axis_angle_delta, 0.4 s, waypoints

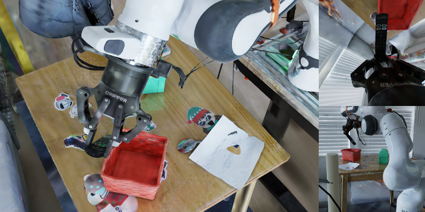R 871 151 229, 60 26 -76, -59 78 -20, 33. Camera 968 502 783, -33 -53 -78, -85 53 1

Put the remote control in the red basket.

position: 0.3 2.9 0.2; rotation: 0.86 0.51 -0.03 3.6; gripper: 0.0
